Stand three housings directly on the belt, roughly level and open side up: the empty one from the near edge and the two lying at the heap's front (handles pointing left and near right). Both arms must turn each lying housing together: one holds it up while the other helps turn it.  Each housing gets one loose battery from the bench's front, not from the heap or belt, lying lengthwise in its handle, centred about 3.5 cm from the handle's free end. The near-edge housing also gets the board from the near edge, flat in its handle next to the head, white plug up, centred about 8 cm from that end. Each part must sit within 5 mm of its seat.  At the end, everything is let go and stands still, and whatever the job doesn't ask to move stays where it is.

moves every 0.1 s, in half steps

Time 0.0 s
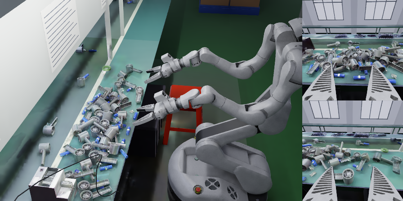C535 R492775720411545509509498600119e646754695 L479773609410543510512502599119e633753579 E500530

R504502498500496498500 L506502497 B500500502 E502499
R509502493502492498500 L513502495500502498500
R521502486503484494500 L531508487498506496500
R532508477503476490500 L544512479497508494500
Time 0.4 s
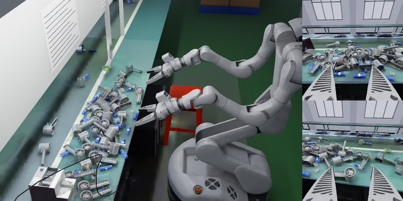C535 R494775719411546504503497600119e647754698 L481773608411543512514502599119e635754578 E500530

R542510475505470487500 L557516472497510492500
R547512473506466485500 L565516469497512492500
R550512475508464485500 L569518467495514492500
R548508479508464485500 L569518467495512492500
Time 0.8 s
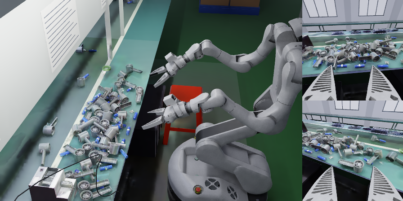C535 R504778711419556483476495597119e648753714 L494775602414548519523503597119e643755567 E500530

R548506479508464485500 L569518467495512490500
R548504479508464485500 L569518469495514490500
R546506481506464485500 L569518467495512492500
R546506483506464485500 L569518467495512492500
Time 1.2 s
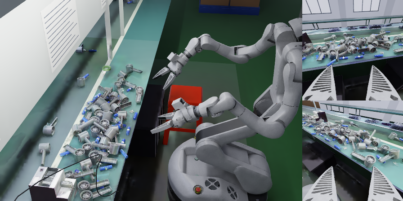C535 R514780704433565465450496587119e647747730 L507777596418552525532505595119e651754556 E500530

R544502481509464487500 L571520470495514490460
R542500481509464487500 L571518468495514490460
R542498479509464489460 L569518471495512490460
R540496482509466491460 L569520471495512490460
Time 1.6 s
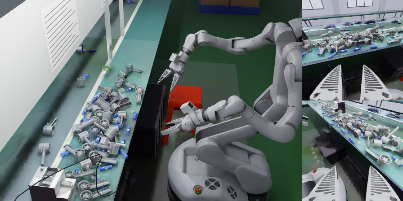C535 R524782698451573453429497571087e644739740 L520779589424557530540505591055e660750546 E500530

R542498479511464493460 L571518470495514492464
R540498480513464495466 L571518470495514492487
R538498482516464496474 L570516474495514492500
R538498480516464498494e485456530 L570516474497514492500
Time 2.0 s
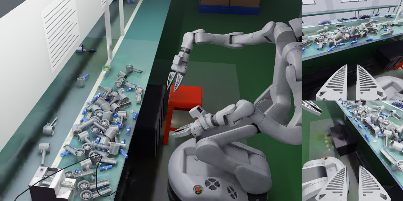C535 R534784692468580449413496549038e641732745 L534781583430562535548505587029e670744537 E500530

R540498478516464498500e483454530 L570516474497514492500
R538492480516466498500 L570518474495514490500e552454458
R538492476514464499500 L570516474495514490500e550452460
R539498474514462499500 L571516472495514492500
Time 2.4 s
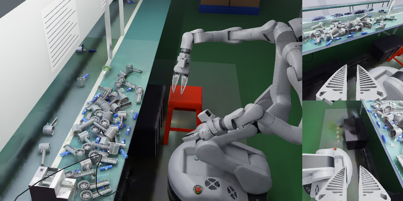C535 R543785687481585451404495528039e638726748 L545783577435566539555505583029e679737530 E500530

R541500471516462498500e473458509 L572516476495514492500
R541500469516464496500e471452507 L572518478495514492500
R532486477514464501500 L572516476497514492500
R535488472514462499500 L572518474497514490500
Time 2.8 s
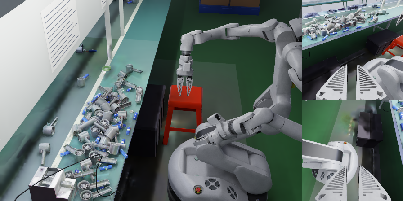C535 R554787681498591459400497499039e633719748 L560785571443570543563504577029e690729526 E500530

R541498469514462499500 L572520474497514490500
R535490468512464503500 L569518473495514492500
R537490468513462507500 L569518471495514492500
R543494465513462509500 L571518470495514490500
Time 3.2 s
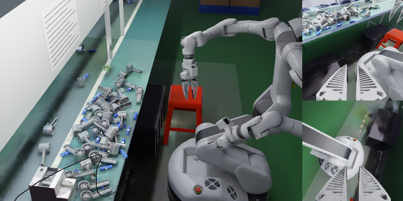C535 R563788675506595469404498473039e628711748 L573787565451574546570503571029e698722524 E500530

R541496468513462511500 L566516473495512492500
R543502469513462511500e482466498 L560514476497510492500e531448487
R543502469513462509500e479464496 L552514478497508494500e525446485
R537496466513462511500 L546514481497508494500
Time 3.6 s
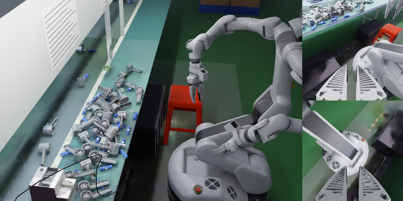C535 R572789670508597478413497452039e626706748 L583789561456577547574502567029e703714522 E500530

R539498466513460513500 L539512486497508494500
R547502467513460511500 L535508488498508496500
R547504469513462509500e474458485 L527506487498506498500e509462491
R539502472511466509500e472452483 L519504490e505458489
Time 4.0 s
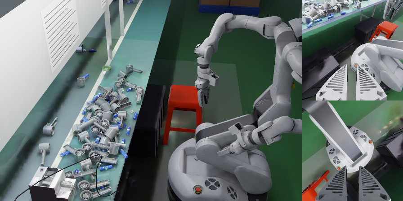C535 R582791664506599491430497428039e621701744 L589790558460578548577501563029e706708521 E500530

R518490478505478508500 L514506497
R516494482505482506500 L508504499
R518502484507482505500e480464482
R521504486506482503500e478456480 Le491478491
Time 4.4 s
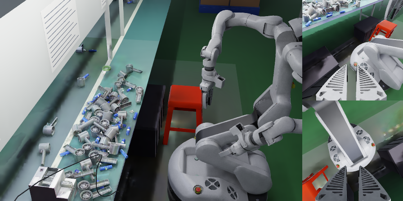C535 R586791661504600495439498420039e618696742 L591791557461579548578500563029e707706521 E500530

R508494485505484506500 Le491474489
R511496489504488504500
R513500491504490504500e486464485
R510502495504490502500e486454485
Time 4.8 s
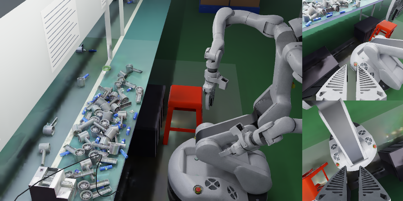C535 R589791659502600498447500415039e615690739 L591791557461578548578500563029e706702520 E500530

R501494492502492504500
R503496492502494504500 Le491480493
R509502493502494502500 Le489480491
R506502497e490456485
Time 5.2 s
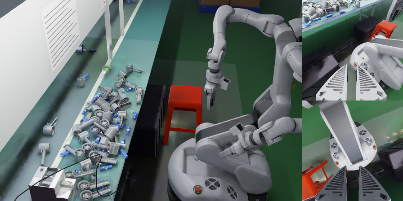C535 R590791657500600500451500413039e613686737 L591791557461578548578501563029e706700519 E500530

Re493456489
R490490497
R498496498
hold
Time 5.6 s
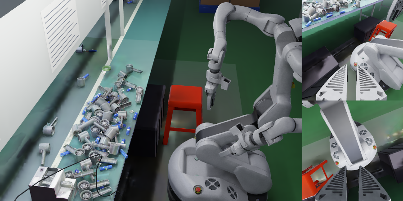C535 R590791657500600500451500413039e613681736 L591791557461578548578501563029e706700519 E500530

hold
B505500500
B510500500
B515500500
